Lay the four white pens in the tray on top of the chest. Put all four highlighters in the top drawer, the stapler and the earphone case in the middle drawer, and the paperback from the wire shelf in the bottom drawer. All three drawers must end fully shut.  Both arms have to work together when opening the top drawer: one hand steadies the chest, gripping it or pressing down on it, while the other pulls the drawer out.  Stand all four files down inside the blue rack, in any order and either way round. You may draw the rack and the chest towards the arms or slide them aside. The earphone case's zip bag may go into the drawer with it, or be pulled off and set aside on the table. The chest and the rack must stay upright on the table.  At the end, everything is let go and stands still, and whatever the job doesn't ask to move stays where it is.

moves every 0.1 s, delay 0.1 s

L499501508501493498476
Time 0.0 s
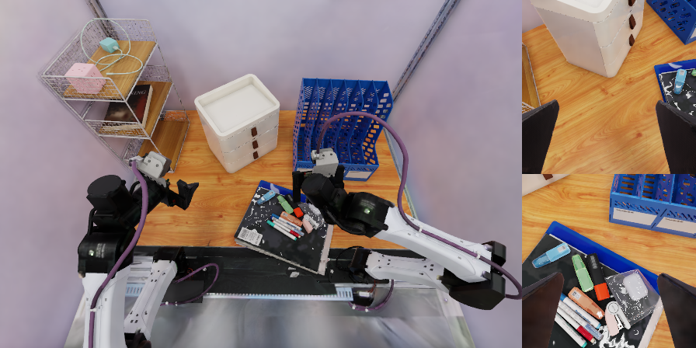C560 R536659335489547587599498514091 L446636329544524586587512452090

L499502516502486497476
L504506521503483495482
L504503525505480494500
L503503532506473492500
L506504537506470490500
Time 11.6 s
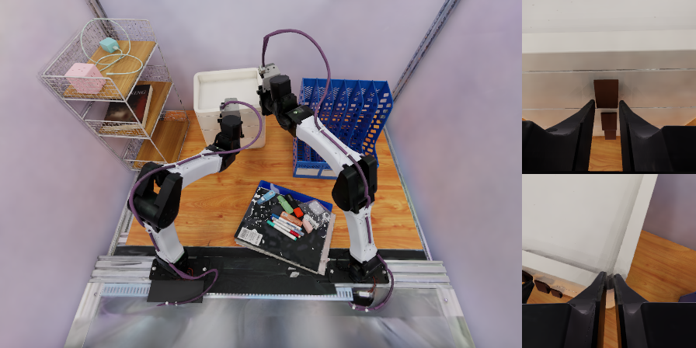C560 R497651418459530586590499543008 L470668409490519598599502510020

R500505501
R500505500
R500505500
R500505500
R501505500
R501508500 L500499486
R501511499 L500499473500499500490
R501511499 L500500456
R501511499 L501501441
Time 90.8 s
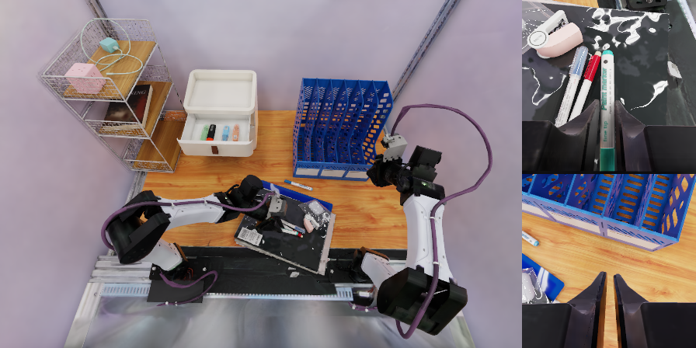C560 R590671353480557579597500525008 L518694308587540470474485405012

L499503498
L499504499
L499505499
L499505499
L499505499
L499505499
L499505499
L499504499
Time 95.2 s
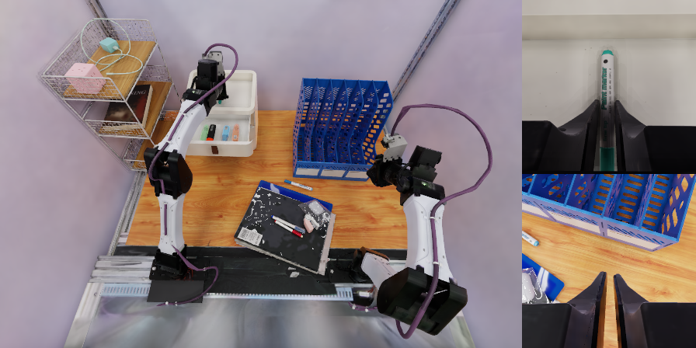C560 R590671353480557579597500525008 L459653439506540591600499494012

L496497496
L496497496
L496497496
L496498496
L496498496
L497498496
L497498497
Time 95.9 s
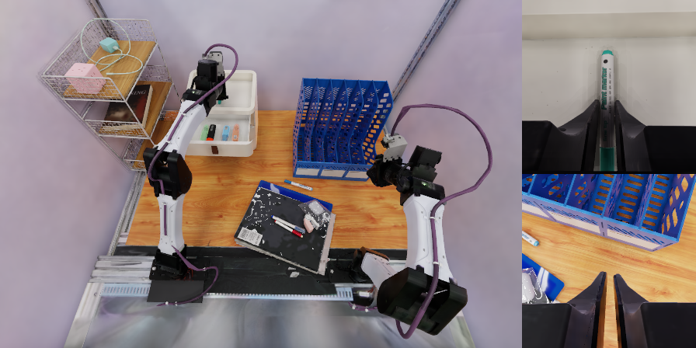C560 R590671353480557579597500525008 L459653439506540591600500493012

L498498498
L499498498
L500498498
L500498499
L500498499
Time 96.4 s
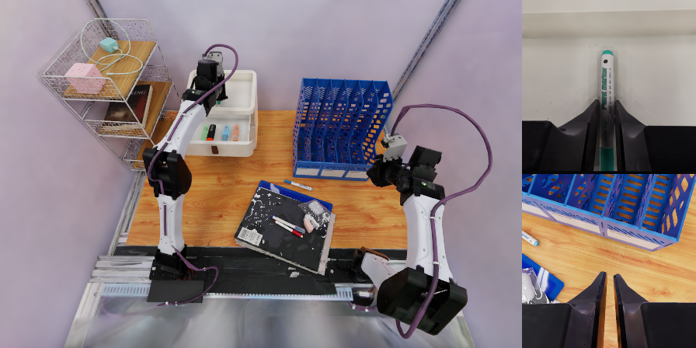C560 R590671353480557579597500525008 L458653438505541591600501494012

L501498499
L501498500
L501498500
L501497500
L501498500
L501498500
R489503506501508501540 L501498500500501499516
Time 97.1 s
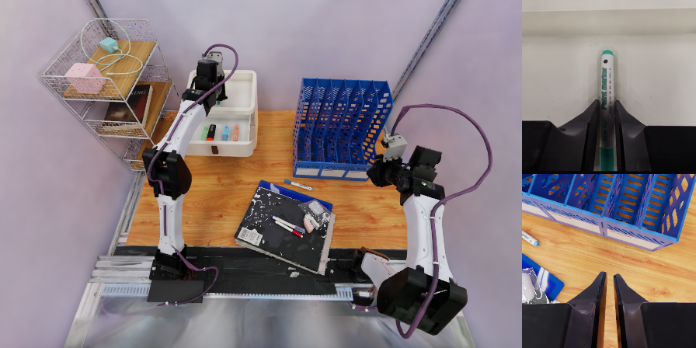C560 R590671353480557579597500525008 L458653438504541591600502495012

R479506512503515501540 L501498500500501499516
R462515515503518502540 L502480502508500498515
R456519515503521503518 L502463504515500498500
R454521517502524503513 L501455491519500497500
R454523518502527503500 L502446479522500497500
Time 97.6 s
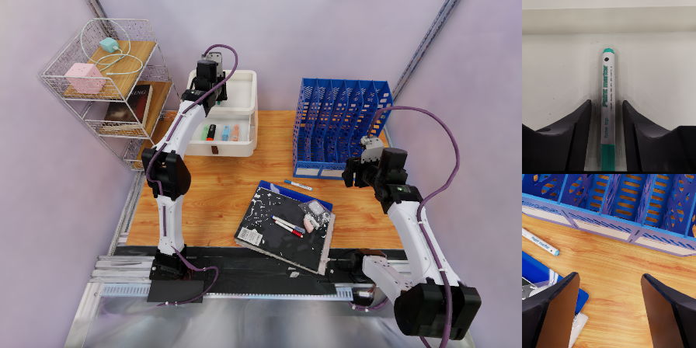C560 R574677355483558580598500520062 L457653437504540592600502495027

R450528518502528503500 L507453459518499497500
R448532518501528502500 L514458448515499497500
R451531521502525501500 L519471440511499498500
R455525525502522500500 L520485436507498498500
R474506538506517500500 L511499434504498498520
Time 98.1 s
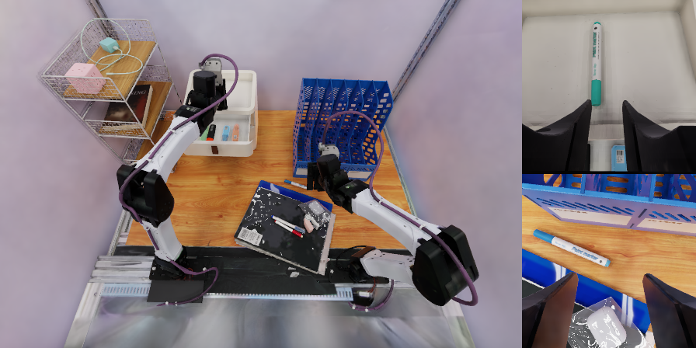C560 R549694357497566575600499505063 L462644415506532595600503493027

R486489549509511501500 L501506433502497497520
R500482544509509502500 L488511432502496497514
R506484535507508501500 L481511433502496497500
R504489528505510500500 L479510436503496496500
R500493527503513499500 L481509439504497495500
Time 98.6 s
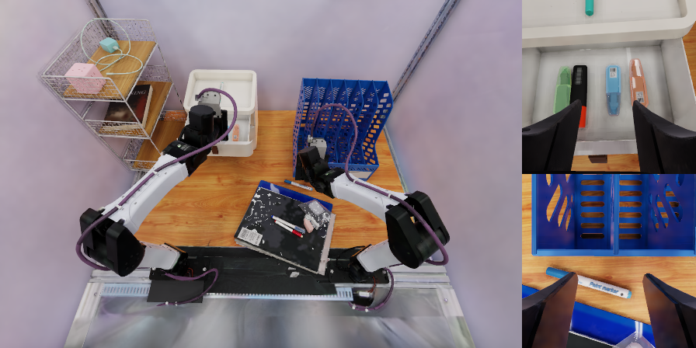C560 R544696369505565576600499494063 L460648381506533594600504492046

R497494530503516499500 L488525457504497495500
R498495530502519498500 L494544472503498495500
R499493531503521498500 L500554500501498497500
R499492531504521497500 L505553520500499498500
R501491531504522497500 L508528541502499497500
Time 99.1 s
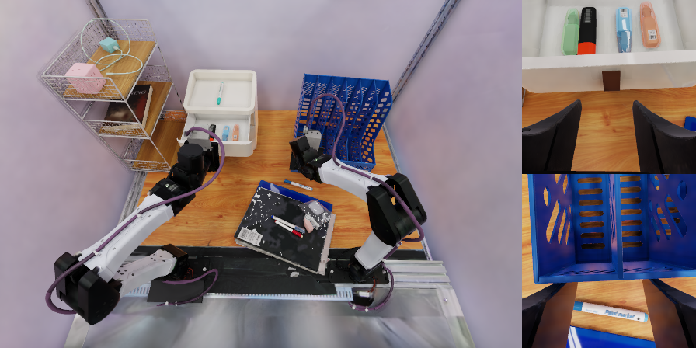C560 R540697379515566574598498482063 L455661366507533594600503492046

R503492531504522497500 L508512553503500496500
R505492532504522496500 L506501563504500496500
R506492532504521496500 L508490569506501496500
R508490532505519497500 L511482573507501496500
R508489533506517497500 L511483574508502497500
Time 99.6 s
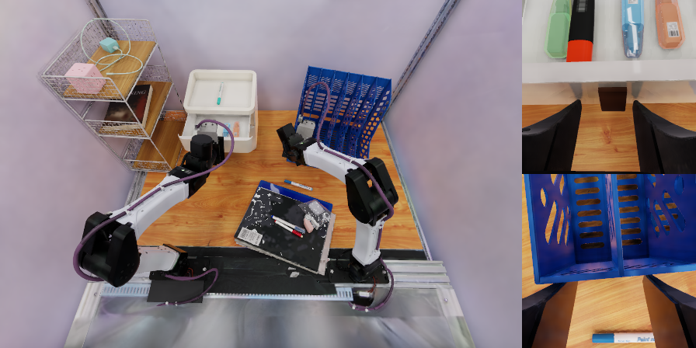C560 R535697392528566569593498463063 L456671384503540592600504495046

R511489523506513497500 L510485569507502497500
R513490515505511496500 L507488564507502497500
R516491507505509496500 L506489554507501497500
R516491505504508496500 L505490547507501497500
R511486499504505496460 L505491538506501498500
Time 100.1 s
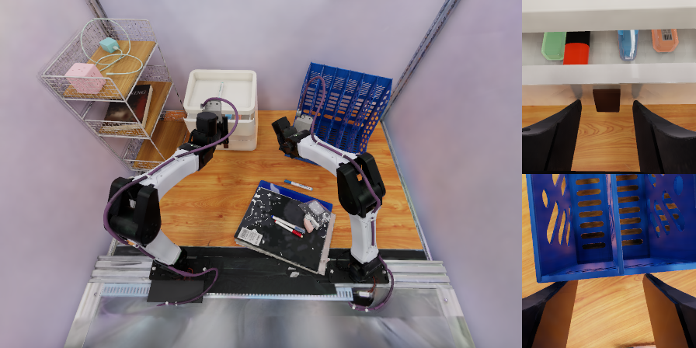C560 R534696397531566569591500459063 L458670403504539592600503495046

R508481493504502495460 L503491534506501498500
R501473486505498496460 L502492526506501498500
R494467478504494497484 L501494520505501498500
R497456466506486497489 L500496516505501499500
R498448457507480497500 L501496516505500499500
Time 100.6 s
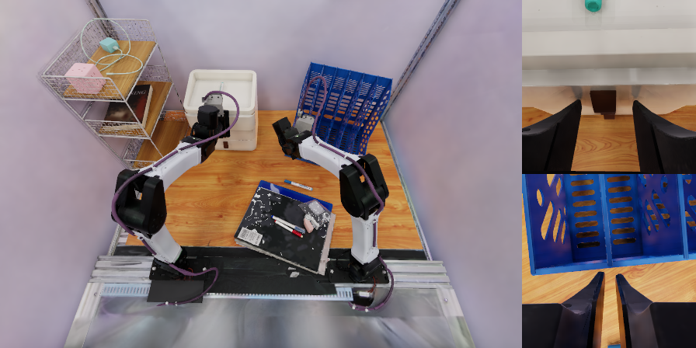C560 R535693394532564570591499459010 L458669407505538593600502494046

R519455454506476497500 L500496516505500499500
R534461460505474498500 L500496516505500498500
R548475463503474498500 L500496514504500498500
R556485464501474497500 L500496510504500499500
R554490462500472497500 L501494506503500499500
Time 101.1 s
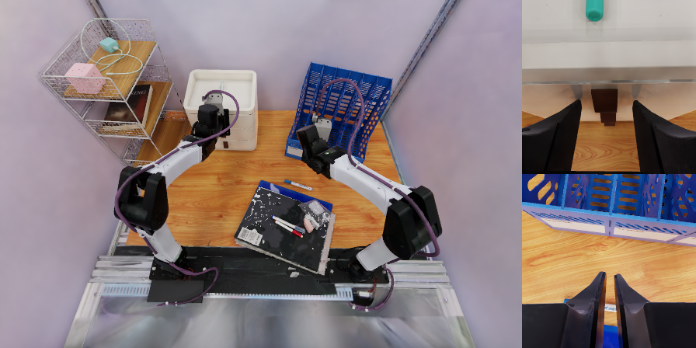C560 R551679375515560579598499483009 L458669410505536593600502494046

R549491460499470498500 L502494503
R545490460500469499500 L502494503
R543492460500468499500 L502494503
R538497460499469499500 L502494503
R533501461498469499500 L501495502
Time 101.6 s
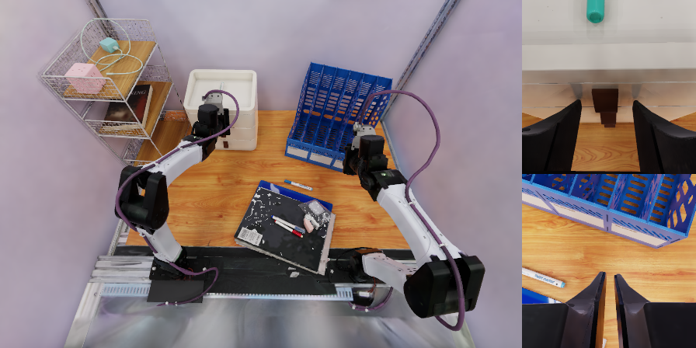C560 R576672363499558582600499502009 L458669411505536593600502494046

R529500468498474500500 L501495502
R528498473500479502500 L501496501
R510498483501483502500 L501496501
R495494492503485502500 L501496501
R484492499503486501500 L501497500
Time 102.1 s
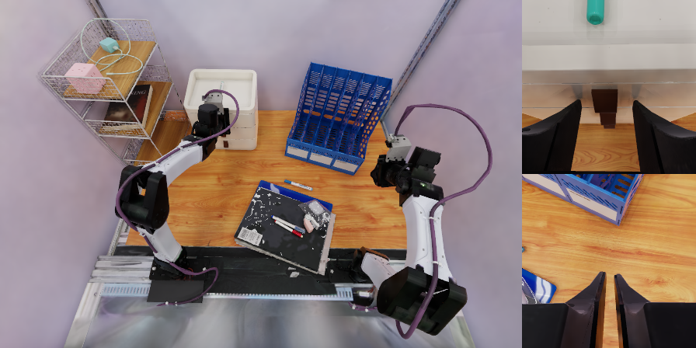C560 R594673352489559580599499515009 L458669411505535594600501494046

R485492501503489501500 L500497500
R488492502503492500500
R490492502503493500500
R492493502502495500500
R495495501502496500500
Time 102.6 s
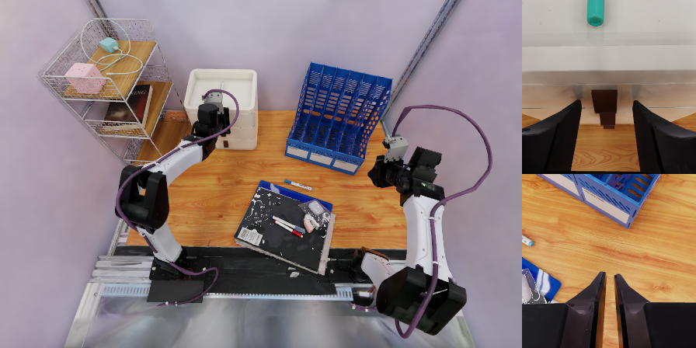C560 R591671352482558580597500522009 L458668411505534594600501494046

R497498500
hold
hold
hold
hold
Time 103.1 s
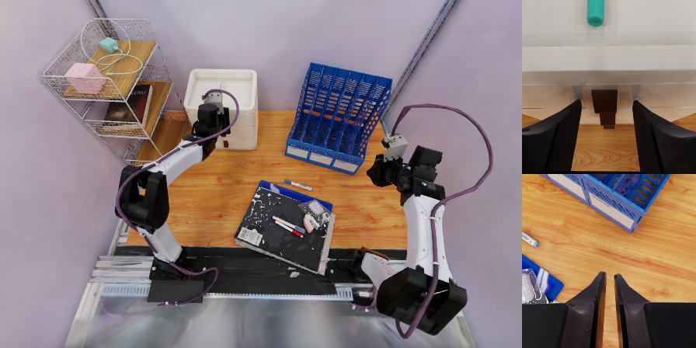C560 R590670353480557580597499525009 L458668411505534594600501494046

L503499490500507500500
L505498480500513500500
R501502499 L519502466499523500510
R501502499 L532509452497530500510
R501502499 L551523447494536502508
R500502500 L565538448491539503500
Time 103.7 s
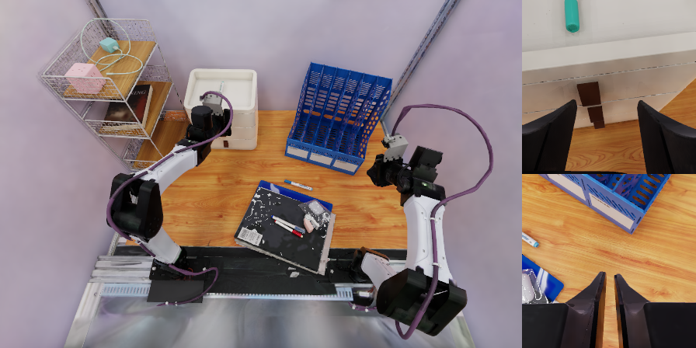C560 R590670353480556580597499525009 L463663406523528593597499477055

R500502500 L576548448489541505500
R501502500 L581553446487543505500
R501502500 L578556445487543506500
R500502500 L575561445486542507500
R500502500 L569560438486543507500
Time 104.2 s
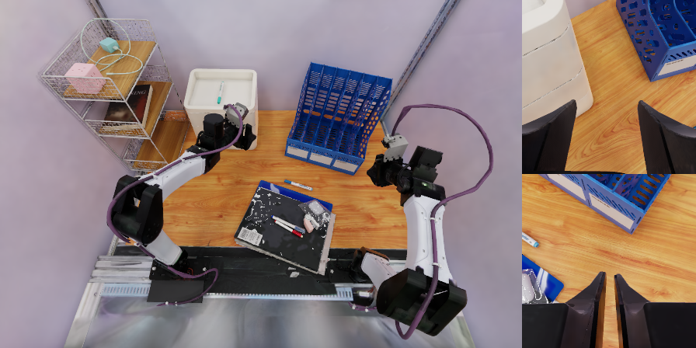C560 R590670353480556580597499525009 L490667392563529573576500435056

R501502500 L564553431487545507500
R501502500 L551543420488546506500
R501502500 L539539411488546506500
R500502500 L524540402487545507500
R500502500 L514542395485544508500
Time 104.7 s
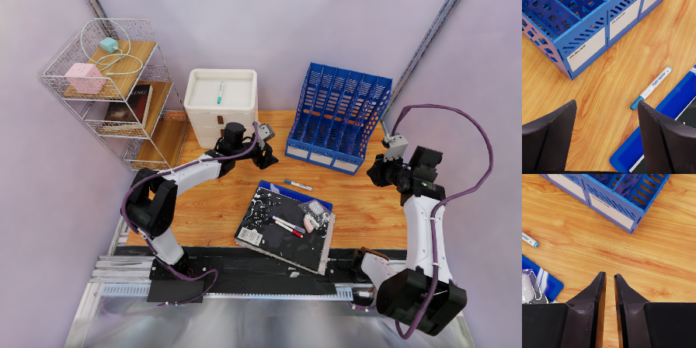C560 R590670353480556580597499525009 L514675370591532528529500404056

L505544388484544509500
L499542383483543509500
L497537382484544508500
L494534383485545508500
L493541401486541508500
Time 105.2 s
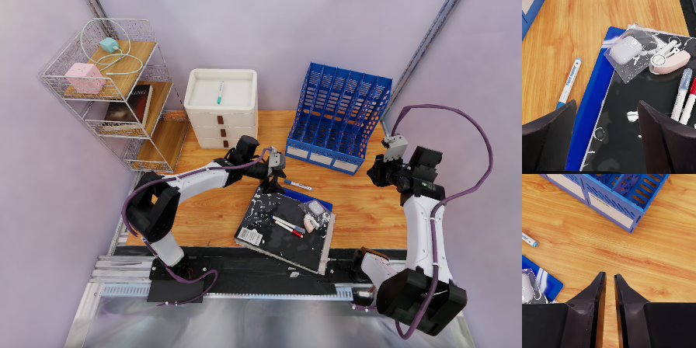C560 R590670353480557580597499525009 L521682342592535486485498401056

L491548419485536508500
L488542445485524508500
L485534461485515509500
L482521468486509509500
L484512472487506507500
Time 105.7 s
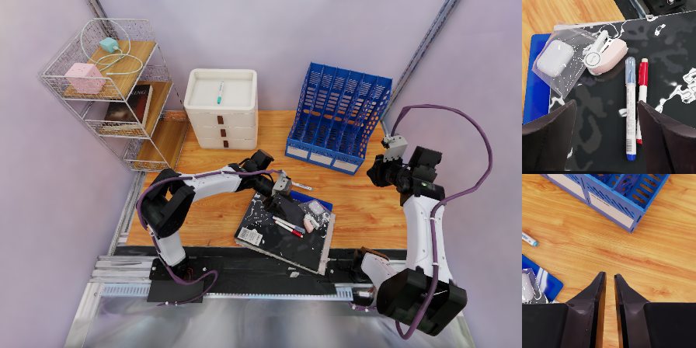C560 R590670352480557580597499525009 L523691325583537457455497411056

L485512473487505508500
L484513473486504508500
L485514475487504509500
L485514478488503509500
L486514482490502509500
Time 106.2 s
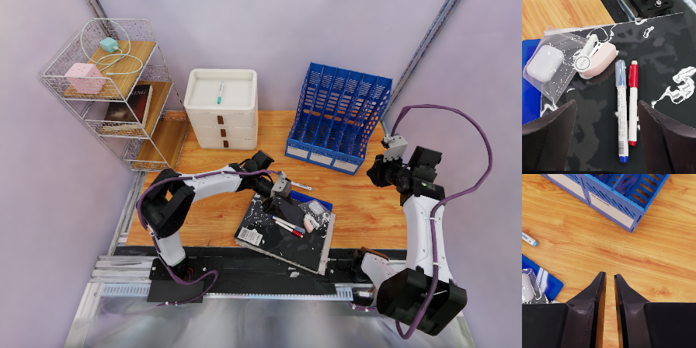C560 R590671352480557580597499525009 L523690322581535453452494413056

L488513487492500507500
L491511491494500506500
L495507495496499504500
L499502500
hold
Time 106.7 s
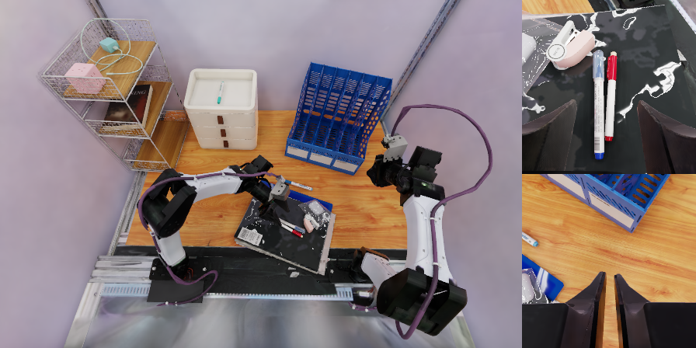C560 R590671352480557580597499525009 L519694318578536449451484414056

L501499502
L501499502
L501499502
L501499502
L501499502
L501499502
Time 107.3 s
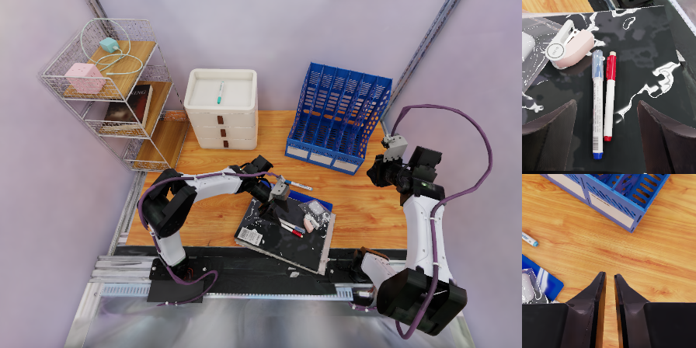C560 R590671352480557580597499525009 L519694318578536449452482414056

L501499502
L501499502
L510507501504500497488
L519516500505500495488
L518524496504501496490
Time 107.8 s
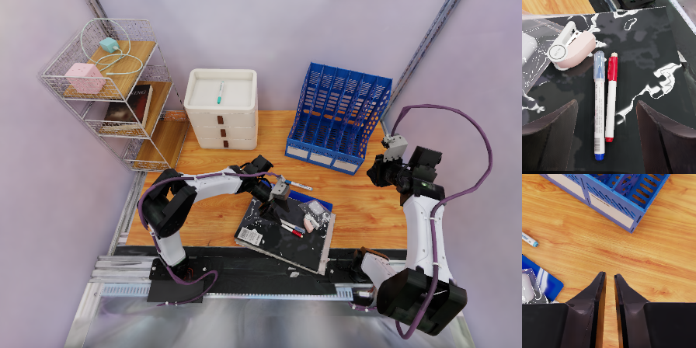C560 R590671353480557580597499525009 L521694318579535449451485414045

L515529493
L508524497502500500500
L506519500
L503517501502499501500
L501519499501498502500
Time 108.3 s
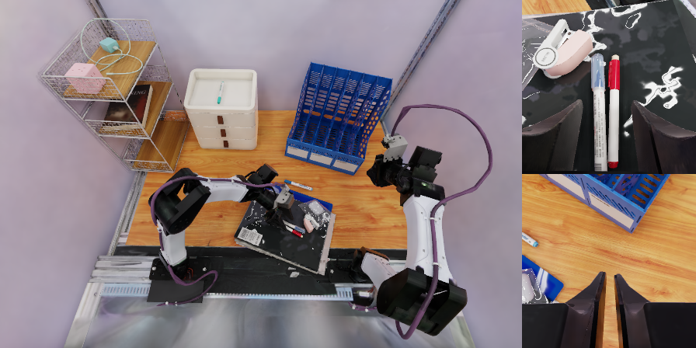C560 R590671353480557580597499525009 L524702315578534447449486415044

L499516499501498503500
L500512500501498502500
L501506502
L501505503
L500506502
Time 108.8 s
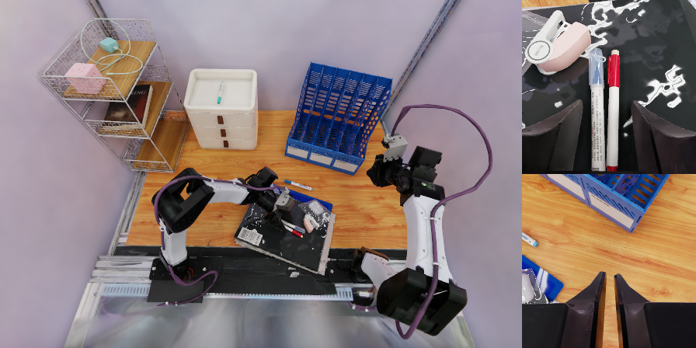C560 R590671353480557580597499525009 L524705314578534447449485415044

L500506502
L500506501
L500504501
L499503500
L499503500
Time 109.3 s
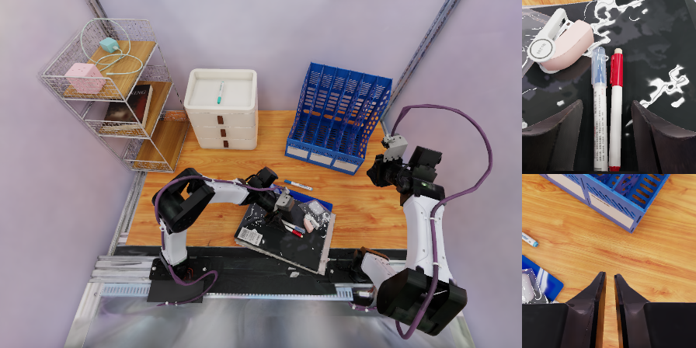C560 R590671353480557580597499525009 L524705314578535448450485415044

L499503500
L499503500
L499503500
L499503500
L499503500
L499503500
L499503500
L499503500
L499503500500500502460
L499503500500500501460
L499502500501500501470
L499502500500500501481
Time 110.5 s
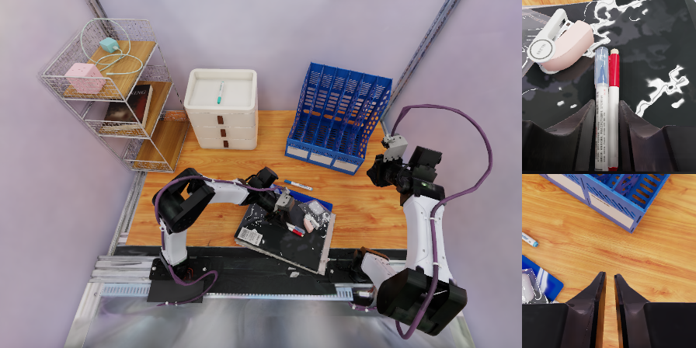C560 R590671353480557580597499525009 L524706314578535448450485415020

L499502500500500501481
L499502500500500501481
L497493499499500503490
L494484498497500505490
L499471502499500502490
L502459506500500500490
L504459506501500497490
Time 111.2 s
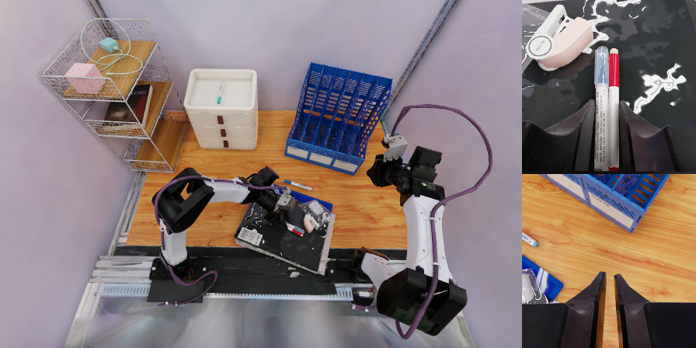C560 R590671353480557580597499525009 L524705314577538448451482415021

L505461506502501494490
L507463505503501491490
L509463506503502490490
L509463506503501490490
L510463506503501489490
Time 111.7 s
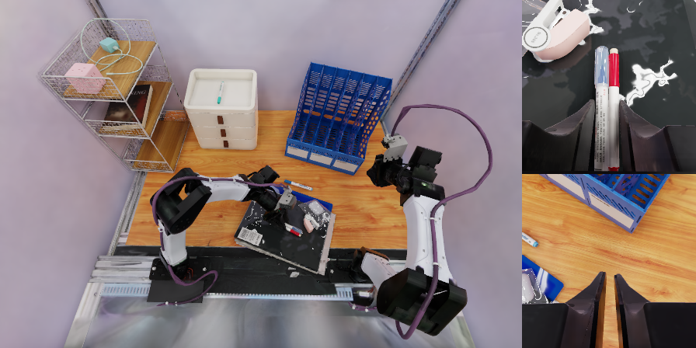C560 R590671353480557580597499525009 L522705314575542448453478414021

L509465506503501489490
L508472504502502491490
L506483501500502494490
L503494499498502497490
L500501498
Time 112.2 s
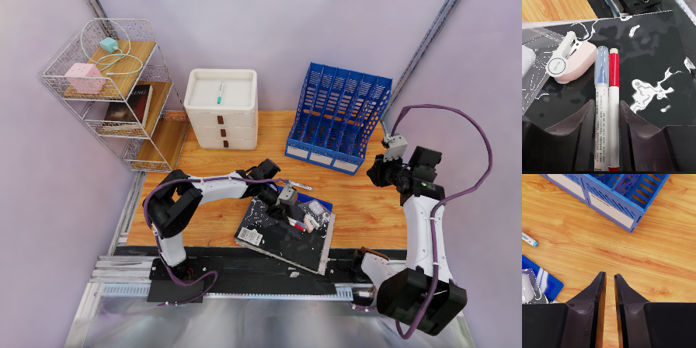C560 R590671353480557580597499525009 L525695316577537449450486414021

L499502499
L499503500
L499504501
L499504501
L500505501
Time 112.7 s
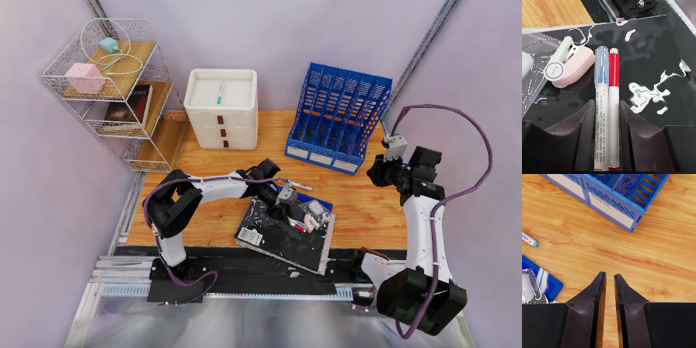C560 R590671353480557580597499525009 L525695315577536448449485415021

L500504501
L500504500
L500504500
L500504500
L500504500
L500502500
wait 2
L498487512500492501490
L496474524499485503490
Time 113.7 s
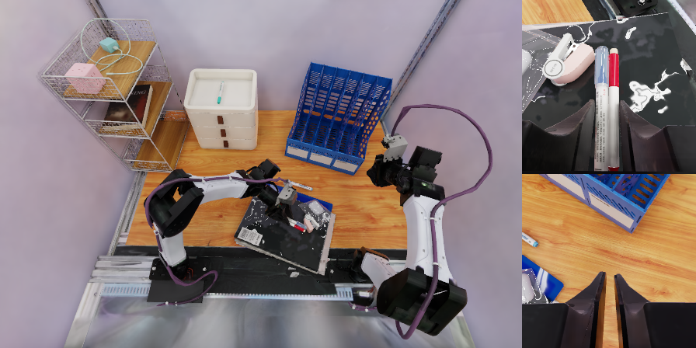C560 R590671353480557580597499525009 L525695315577536448450484415021

L491460545500474503490
L487447561503466503490
L484440570506461502490
L482441572506459503490
L482444573505459503490
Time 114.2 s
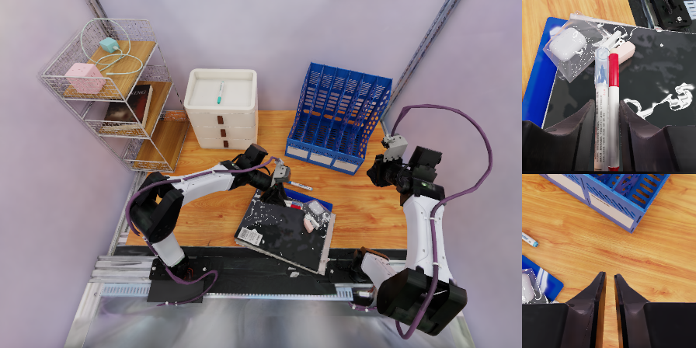C560 R590671353480557580597499525009 L520683332588539473479482404021

L481446573504458504490
L479447574504457504490
L476447572503456505490
L473446571504456505490
L471446571504455505490
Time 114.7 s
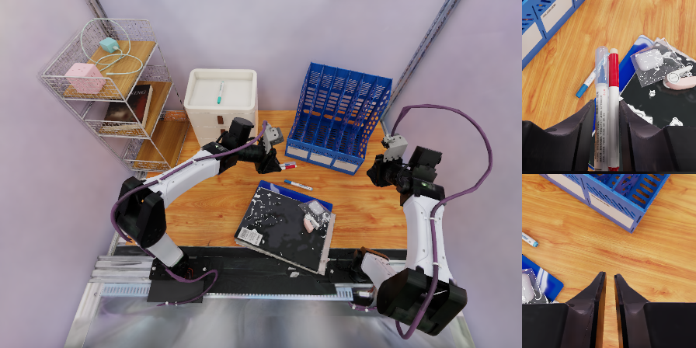C560 R590671353480557580597499525009 L515665358589543517525486404021

L467449572504455505490
L464457574503454505490
L458472578501453505490
L453482579500452505490
L447490575501454505490
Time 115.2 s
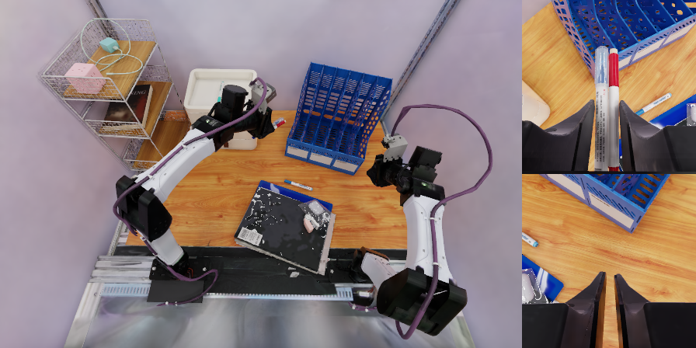C560 R590671353480557580597499525009 L505645388566542562570494429021

L445492572502455505490
L446494562502459505490
L448494556503462504490
L450495550502465504490
L451496548502466504490
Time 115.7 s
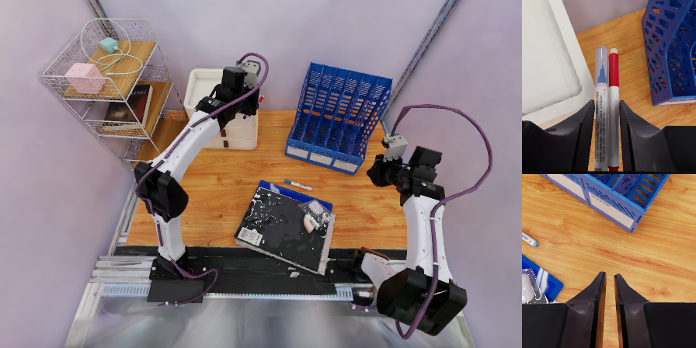C560 R590671353480557580597499525009 L491644411533544583593499464021

L453497549502470504490
L455502549502473504490
L460507547502481503490
L465509545503487502490
L473508537504491501490
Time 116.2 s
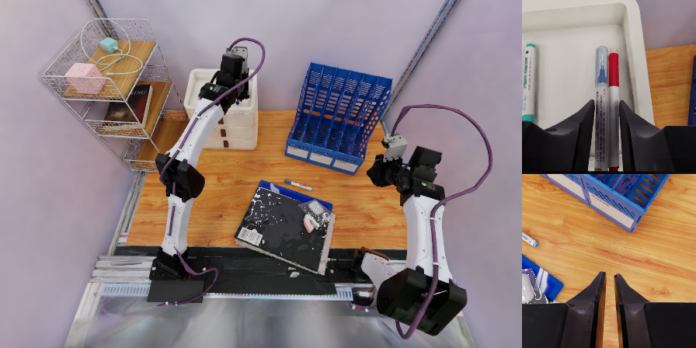C560 R590671353480557580597499525009 L479646432511542590599501487021

L479504531507493500490
L486511515503495501490
L491515504501497502490
L494507500502497502490
L493496497502497502490
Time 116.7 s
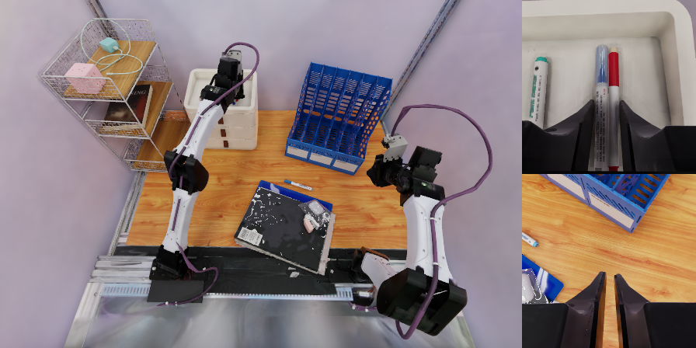C560 R590671353480557580597499525009 L474653439508541591600500491021

L494496498501497502490
L494496498501497502490
L494496498501497502490
L494496498501497502490
L494496498501498502490
L495496498
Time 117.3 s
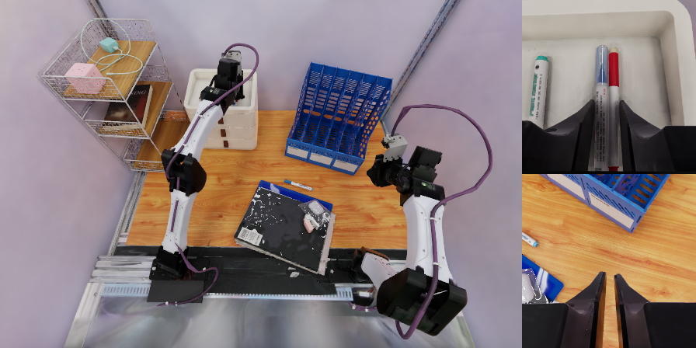C560 R590671353480557580597499525009 L474653439508540591600500491021

L495497498
L495497498
L496497498
L497497498
L499497499
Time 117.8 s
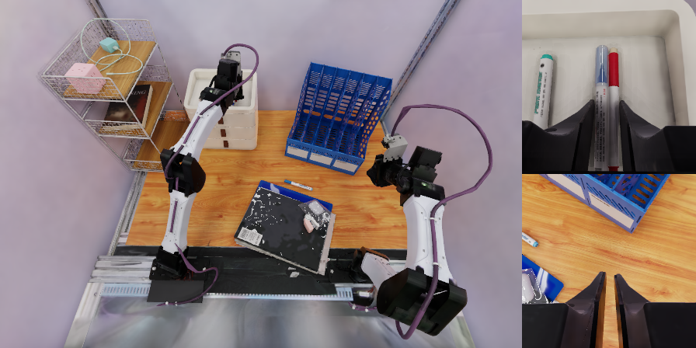C560 R590671353480557580597499525009 L473653439506540591600502493021

L499497499
L500497499
L500497499
L500497499
L500497499
L500497499
L500497499
L500497500
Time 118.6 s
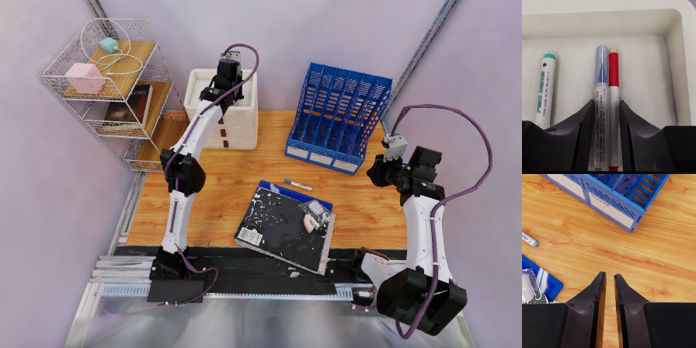C560 R590671353480557580597499525009 L473653439505540591600503493021

L501497500
L501497500
L501497500
L500497500500500499516
L501497500500500499516
L501498501501500499515
L502499503
